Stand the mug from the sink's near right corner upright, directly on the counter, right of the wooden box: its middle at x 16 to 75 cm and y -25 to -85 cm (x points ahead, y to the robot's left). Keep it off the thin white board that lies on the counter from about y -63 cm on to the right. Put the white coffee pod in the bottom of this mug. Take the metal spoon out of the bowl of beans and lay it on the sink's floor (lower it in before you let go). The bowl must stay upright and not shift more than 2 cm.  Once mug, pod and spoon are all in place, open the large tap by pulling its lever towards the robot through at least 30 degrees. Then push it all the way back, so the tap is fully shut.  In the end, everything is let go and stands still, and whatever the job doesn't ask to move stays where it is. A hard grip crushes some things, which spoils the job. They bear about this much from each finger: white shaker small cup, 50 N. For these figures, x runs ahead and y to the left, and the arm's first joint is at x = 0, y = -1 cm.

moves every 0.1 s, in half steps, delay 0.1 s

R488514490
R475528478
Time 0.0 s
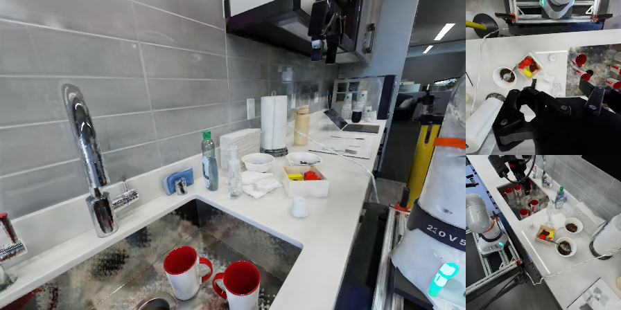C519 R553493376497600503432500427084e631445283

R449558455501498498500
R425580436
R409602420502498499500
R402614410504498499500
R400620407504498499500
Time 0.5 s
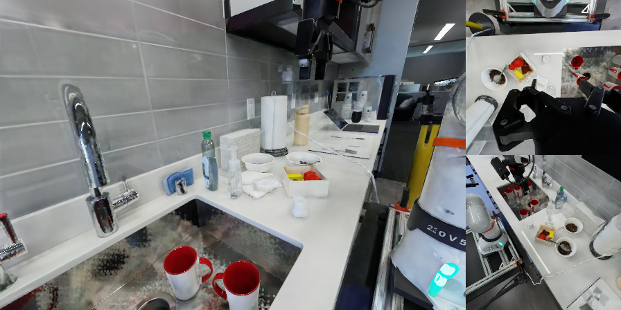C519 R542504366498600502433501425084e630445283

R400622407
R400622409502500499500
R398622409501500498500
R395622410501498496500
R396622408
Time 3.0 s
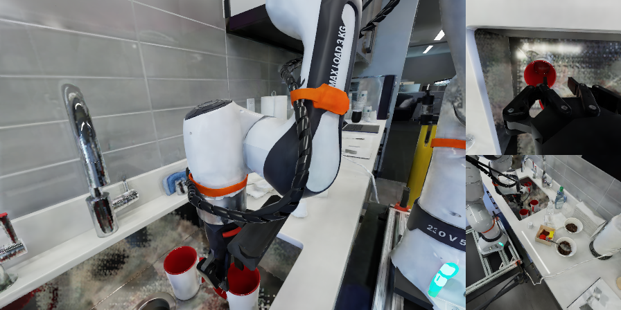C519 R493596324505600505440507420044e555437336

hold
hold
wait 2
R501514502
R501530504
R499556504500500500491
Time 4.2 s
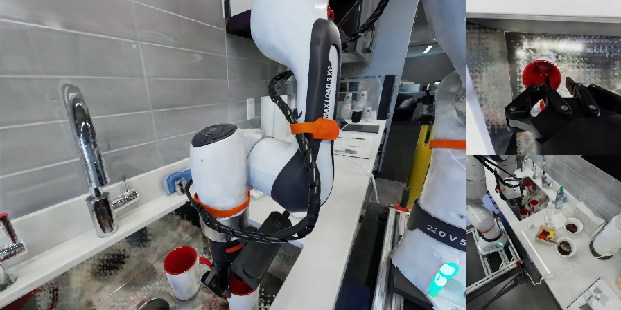C519 R493606326504600507440508420035e547443338

R493538494
R495524494
R497516495
R497512495
R499510496
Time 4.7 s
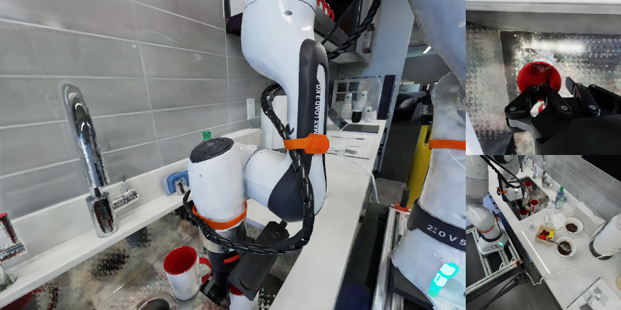C519 R493611326505600506440508421035e542447339

R499510496
R501510496
R501508498
R501506498
hold
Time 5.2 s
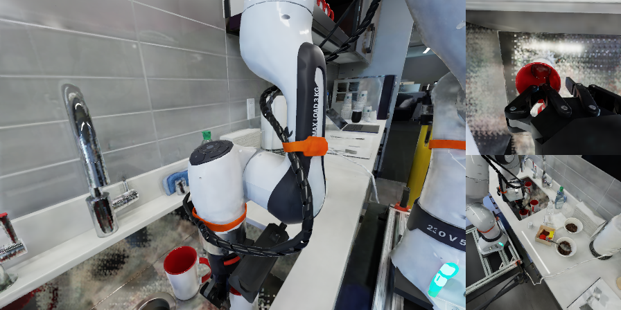C519 R493612326505600505440507421035e541448339

hold
hold
hold
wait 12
R500498500500500500464
R500498500500500500464
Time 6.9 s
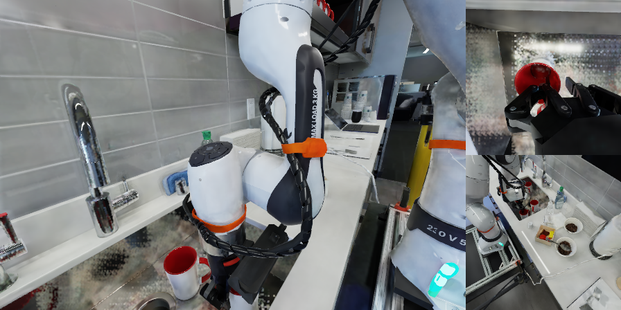C519 R493613325505600505440507421035e541449339

R500498500500500500466
R500498500500500500476
R500498500500500500485
R502498501500500500492
R502498501500500500492
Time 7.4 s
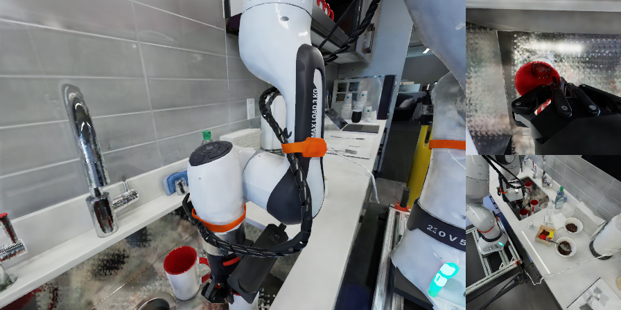C519 R492612326505600505440507421008e542448339

R502498501500500500492
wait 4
R502478501
R502456501
R502408501
R503366505
R509334511
R516316517507500498492
R523312521509504498492
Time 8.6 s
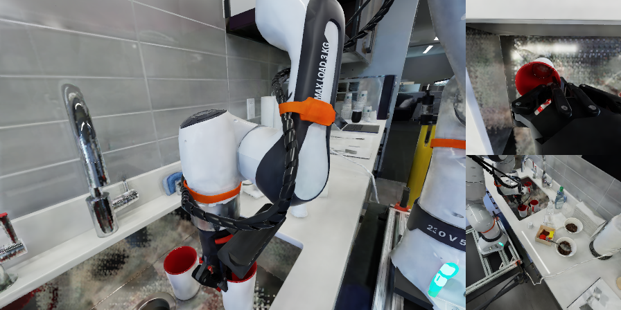C519 R490596323504600501437503422008e554439336

R525312520511508499492
R525308520511510499492
R521304519509512498492
R530304532506516500492
R538306541504518501492
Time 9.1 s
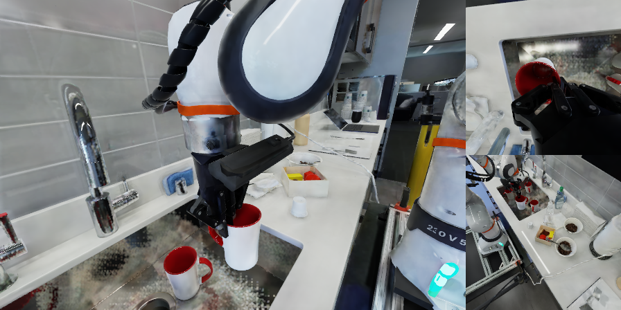C519 R493565327506600504430507429008e582428312

R557330567501520502492
R574356587498520501492
R591402607495518503492
R602438620495518503492
R610470627496516501492
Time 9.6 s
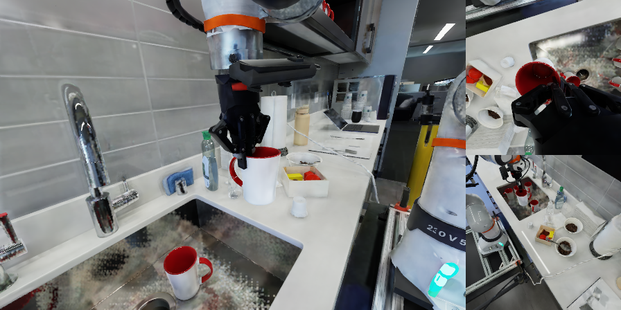C519 R505539343506600506419508441008e604430296

R615484633496514499492
R619488634498514499492
R619488632498514499492
R622486629498514499492
R623486627500514500492
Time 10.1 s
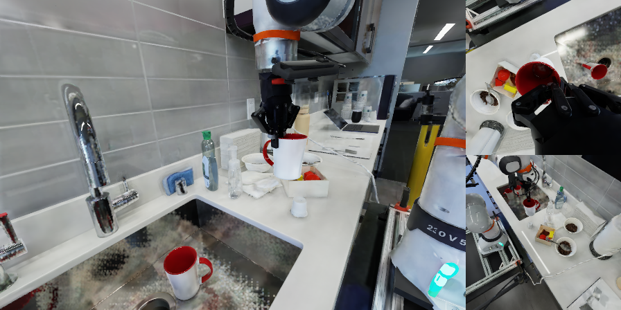C519 R527538369506600503412507453008e609433291

R625484625500512500492
R628486624500512500492
R630486623500514500492
R632488623500514500492
R633490626500514500492
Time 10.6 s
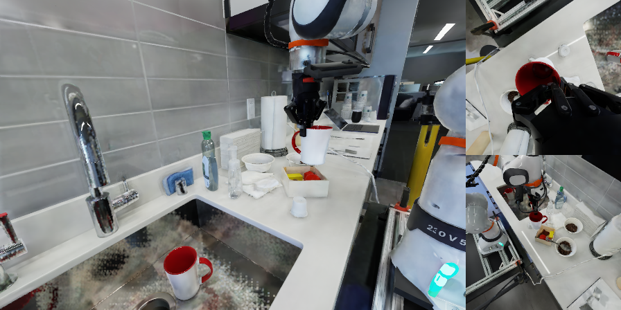C519 R553537390507600502406507465008e606433291

R635490628500514500492
R636490633500514500492
R639492636498514499492
R639510636499516498492
R639528636499516498492
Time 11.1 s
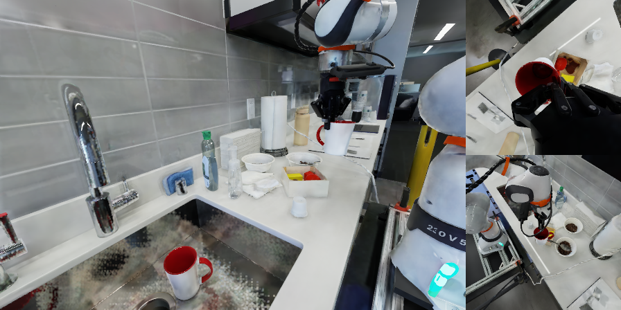C519 R579537409505600502403506478008e602430298

R617576619497518497492
R595616600497520497492
R561638575495516494492
R536646555495514494492
R517622541497510495492
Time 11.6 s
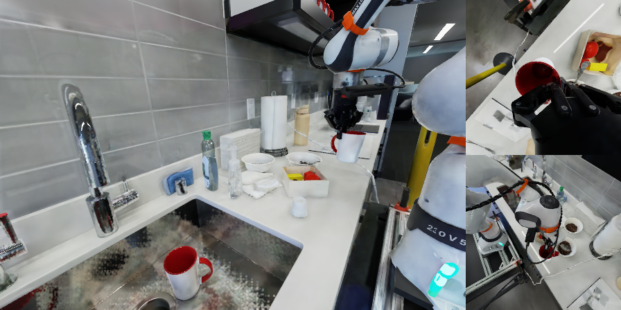C519 R597552423505600501400505491008e598427319

R509600532499506498492
R507568525
R506546523
R504524520
R505510518
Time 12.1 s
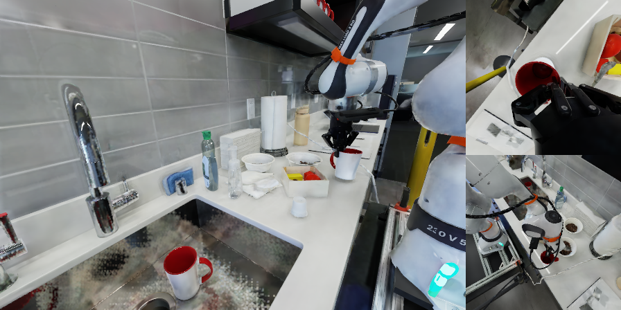C519 R598569425507600499400507494008e595428335

R505504518
R505500518
R503500518
R503500518
R504502516
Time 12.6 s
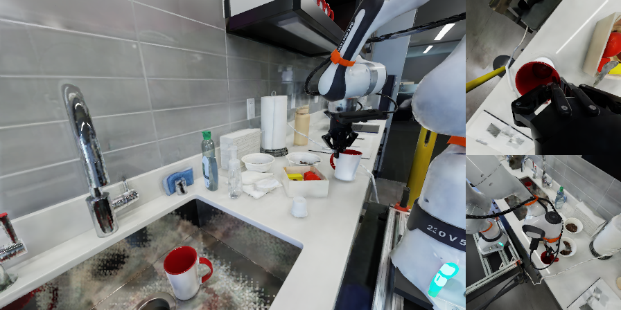C519 R599570426507600500400507495008e595428336

R504502514
R503502511
R502502507
hold
hold
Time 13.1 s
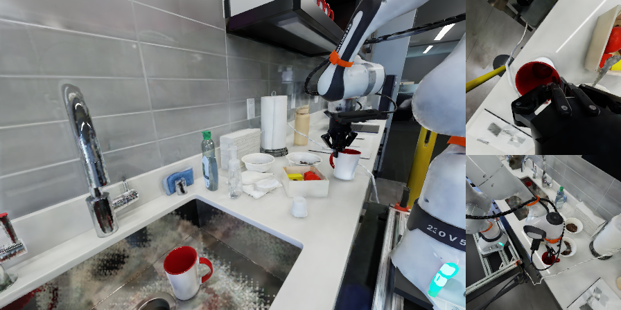C519 R599570428507600500400507496008e594428338

hold
R501500496
R501500496
R501500496
R501500496
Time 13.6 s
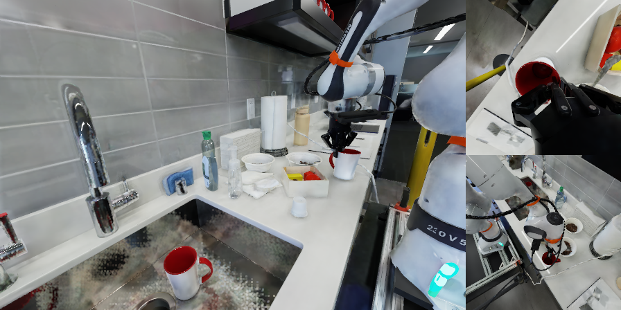C519 R599570428507600500400507495008e594428338

R501500496
R501500496
R501500496
R501500496
R501500496
R501500496
R499500496
R499500496
R499500496498500499528
R499500496498500499528
R499500496498500499528
R499500496500500500519
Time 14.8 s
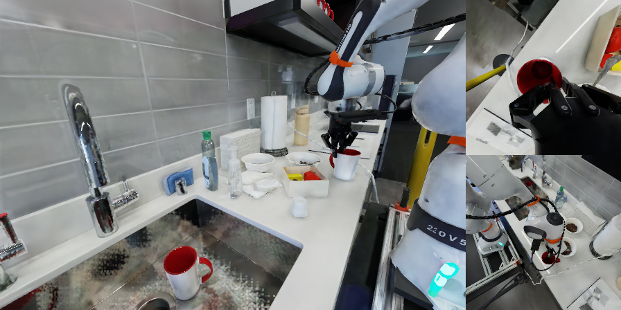C519 R599570428507600500400507495021e594428338

R499500498500500500510
hold
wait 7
R498478499
R498456499
R483418487496488499500
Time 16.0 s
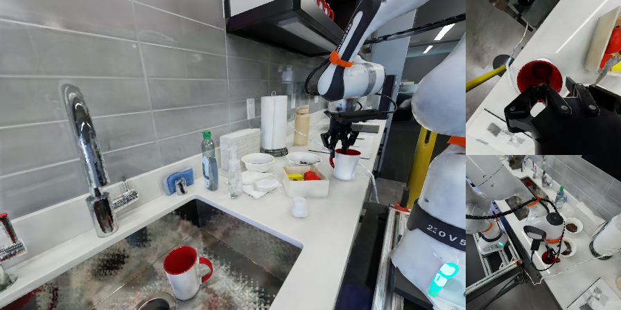C519 R599569427506600500400506495036e595428337

R468388476492478500500
R428404447490468499508
R394434422490462499508
R371472401490460499512
R361498387489460501505
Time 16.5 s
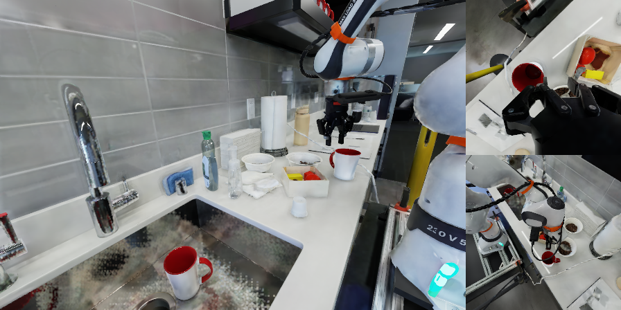C519 R589555420506600495402505480044e597426323

R360510383489460501510
R360514383489462503506
R367522381489462503511
R372530378489462503506
R388546379491474502506
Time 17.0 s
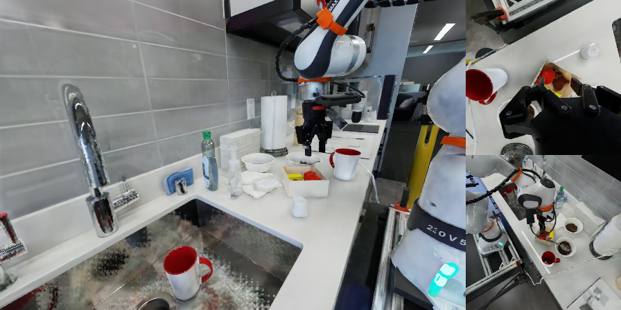C519 R562558398508599489411502455059e597426314

R400558382496484501500
R420564399
R435566416
R453556442
R464548460501506502500
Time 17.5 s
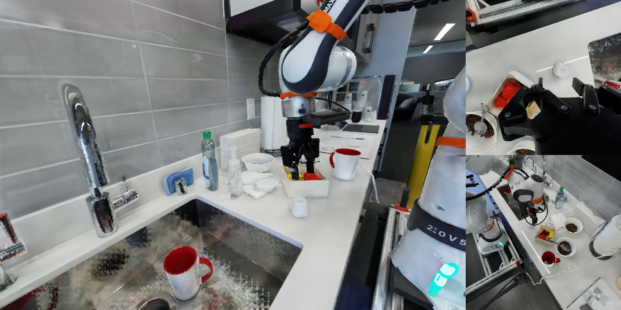C519 R547567376510598486417500445062e597427313

R474532482501506502500
R478520496501506502500
R480512502504504501500
R482510505504504501500
R482508505504504501500
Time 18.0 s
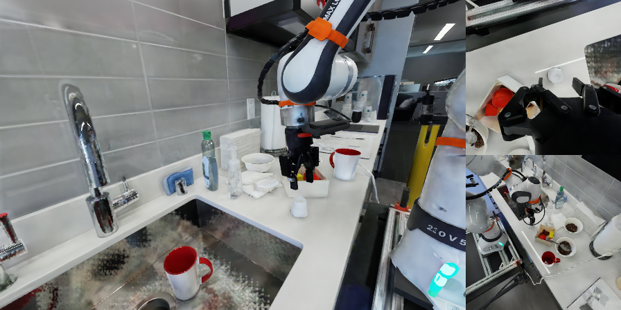C519 R545571372510598485417500445062e595426314

R482508505504504501500
R485508502
R489506501
R493504502
R497500503
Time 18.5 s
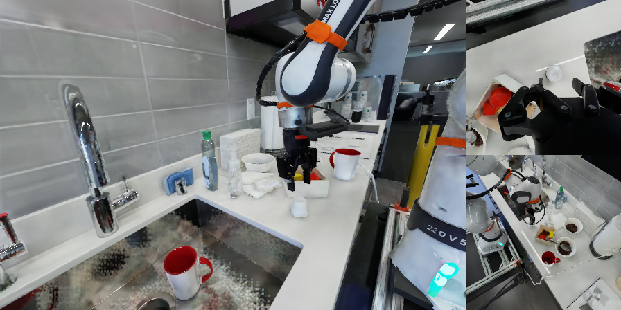C519 R543572373509599487416501446062e594426315

R497498503
R499496504
R499496502
hold
hold
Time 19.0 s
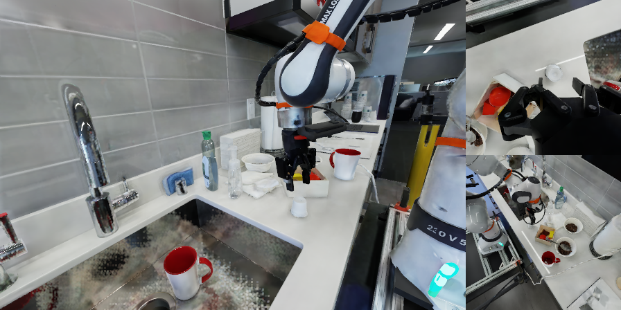C519 R543572373509599487416501446062e594426316

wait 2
R503516497498500499493
R504534493498500499493
R505552491498500499493
R505566489
R505562489
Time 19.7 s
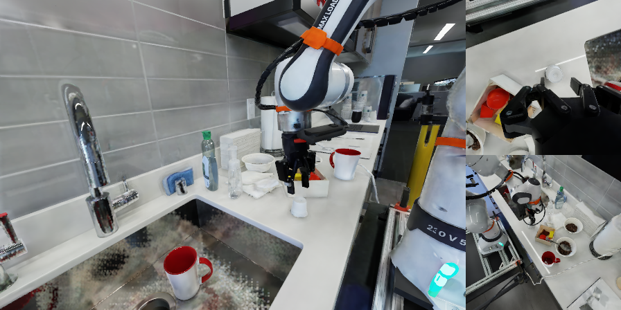C519 R543576373509599486415500447054e591426319

R505554489
R503534490
R502520494
R501510496
R499504498
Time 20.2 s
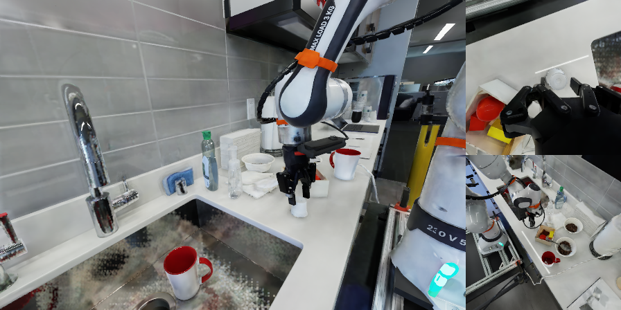C519 R544583371510598485415500447054e586427326

R499502498
R499502496
R501502496
R502502494
R503502497
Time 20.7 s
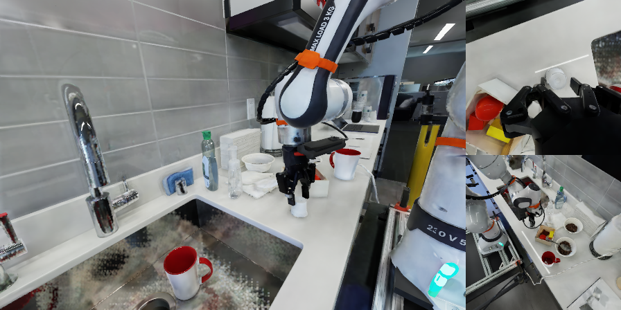C519 R543583371509599486416500447054e586427326

hold
hold
hold
hold
hold
R500498500502498501460
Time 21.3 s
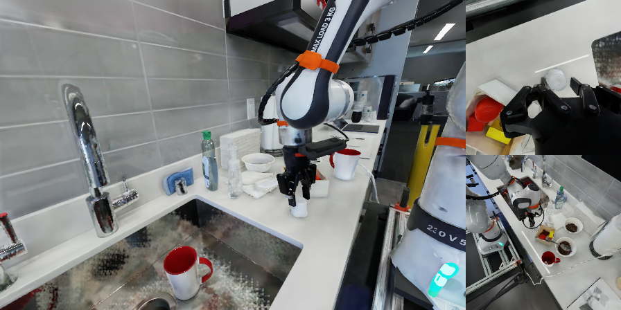C519 R544584371509599486416500446054e586427326

R500498500502498501460
R500498500500498500460
R502498501500500500460
R502498501500500500467
R502498501500500500469
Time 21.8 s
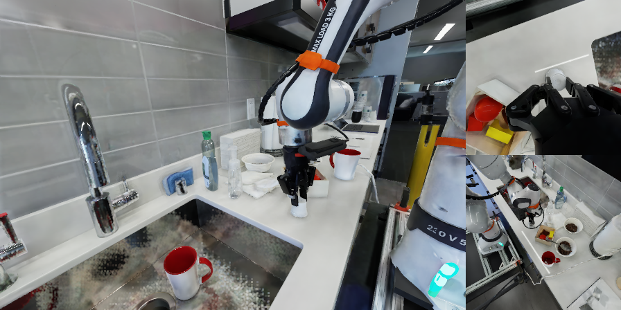C519 R543584371509599487416500446031e586427326

R502498501500500500469
R502498501500500500469
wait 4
R499478502
R498456506
R496412522500506500490
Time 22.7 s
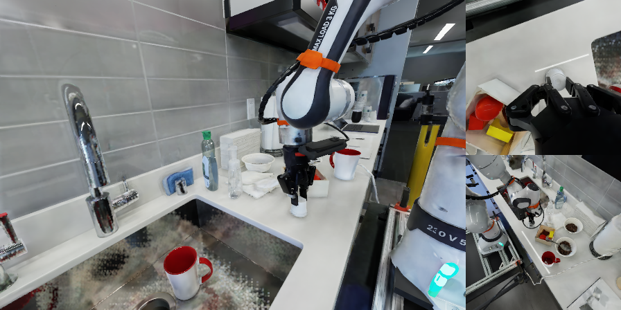C519 R543583371509599487416500446031e587427324

R492372539502512501490
R505344566504524501490
R521330584506532502490
R564352601506536500490
R598378611507538498490
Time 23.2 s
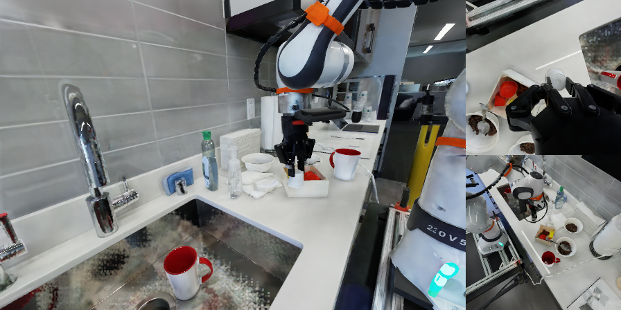C519 R543561380505599488411499454031e598427310

R631424612505538497490
R649458609503538497490
R658482608501534496490
R662494607499530496490
R663498610499528496490
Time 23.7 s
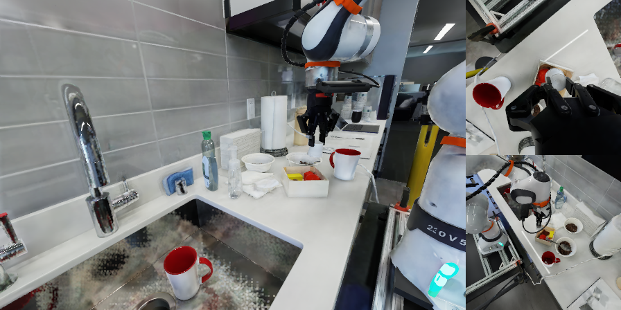C519 R566548399501600492403499477031e603428303

R664502616499528496490
R661504619499528496490
R660508621501526496490
R644514612500524494490
R629520599500520494490
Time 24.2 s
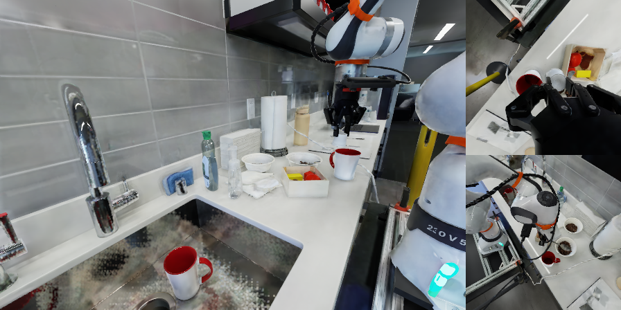C519 R594545416497600495400497496031e601427311

R592532576498512493490
R562542556498506493490
R536536540497502495490
R522528530
R518518524
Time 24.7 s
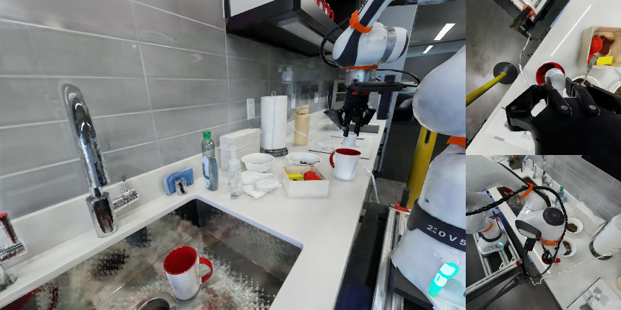C519 R607549424499600495400499503031e600426322

R516510524
R516508522
R515510521
R514510517
R511510512
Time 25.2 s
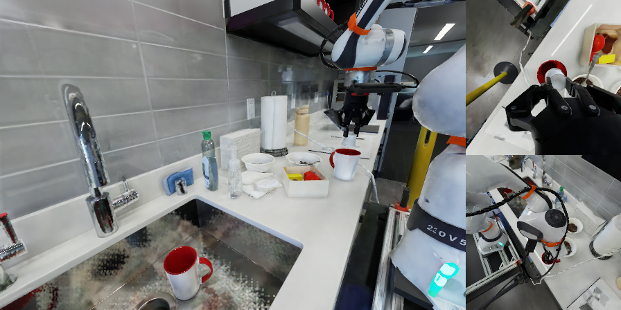C519 R608550426499600495400499503031e600427324

R506506508
R503502503
hold
R499496498
R497496497
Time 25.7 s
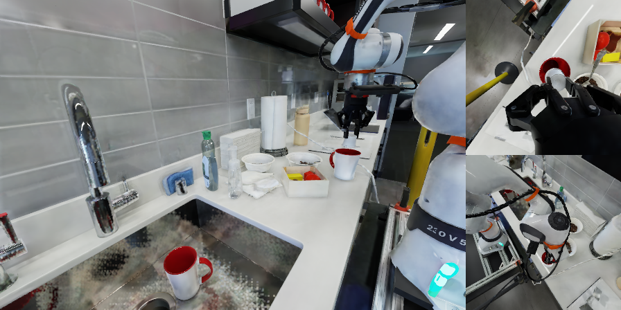C519 R609551428500600494400500503030e599427328

R497496495
R497496495
R497496495
R497496495
R497496495
R497498495
R497500495
R497502495
R498502493
R499502496
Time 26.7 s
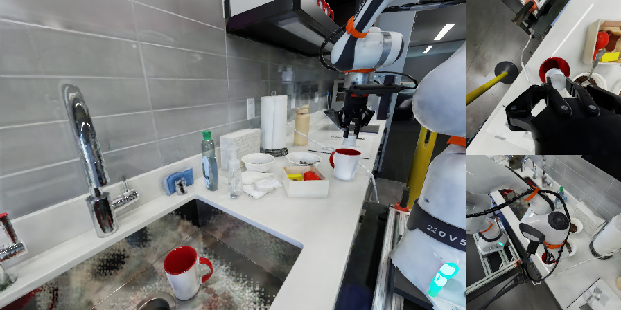C519 R609550428500600495400500503030e599427327

hold
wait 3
R499516498
R495532494
R495556494
R496576499
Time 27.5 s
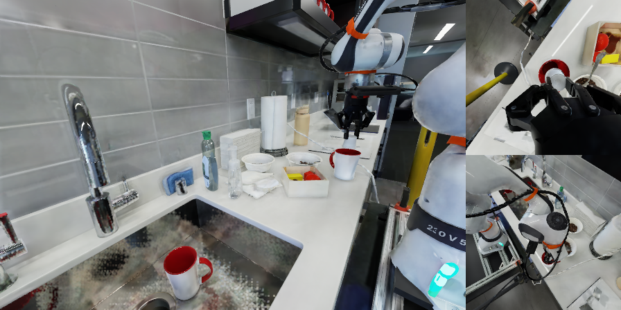C519 R609552426499600494400500503030e599427327

R499590504
R502596509
R505590512
R505582512
R504566514
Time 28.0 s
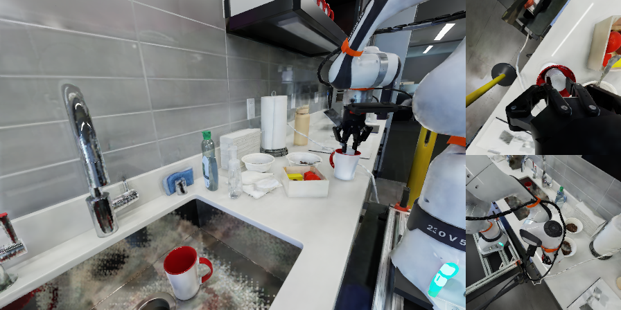C519 R608566425499600495400499504030e597428335

R502552513
R500536513
R500522513
R498514512
R498510512
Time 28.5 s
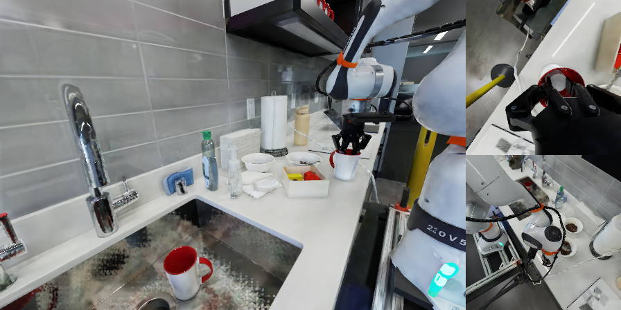C519 R608573425499600494400499504030e596429341

R498508512
R498510512
R501508511
R502508509
R504504507
R505502506
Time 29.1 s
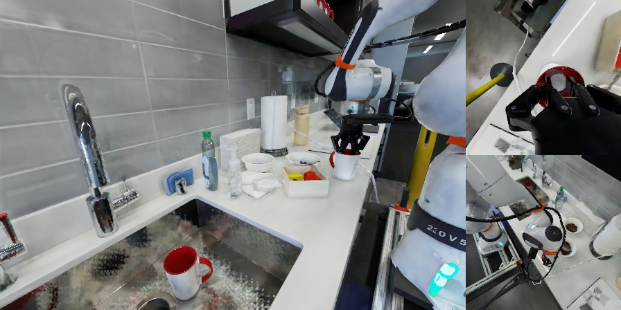C519 R608574426499600495400500503030e595429343

R503500503
hold
hold
hold
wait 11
R499498498500500500514
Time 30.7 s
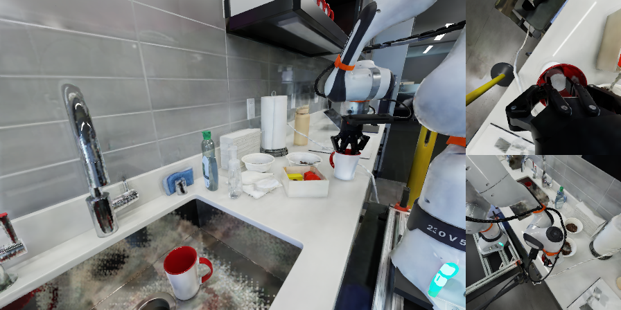C519 R608574427500600495400500503030e595430344

R499498498500500500508
R499498498500500500508
hold
hold
hold
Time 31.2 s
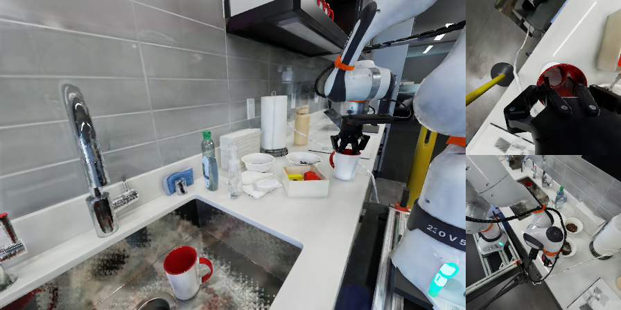C519 R608574427500600495400500503038e595430344

hold
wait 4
R501480498
R500462500
R500428500496500499500
R502398501
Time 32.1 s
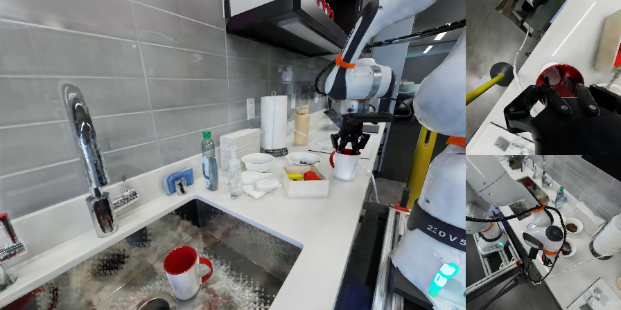C519 R608572426499600494400499503038e596429341

R470388510484500497500
R437388516473498498500
R393428529468496497500
R363470540466496494500
R353512544466496494500
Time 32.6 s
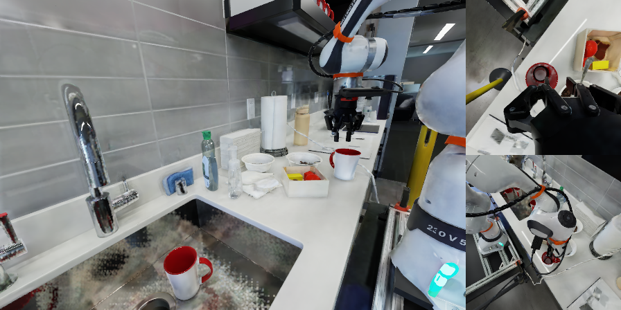C519 R598553426498599483400498500038e596428334

R355540544464496493500
R394568533471498493500
R428584524478502496500
R464582514487504496500
R487568509492504498500
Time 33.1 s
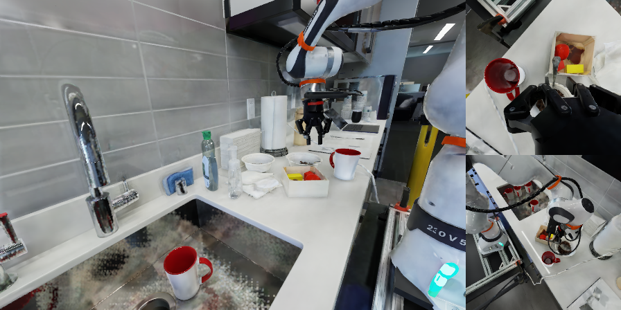C519 R575558428501595468400499495038e588431347

R495544515497504497500
R494526519
R494518521
R494514521
R494516521
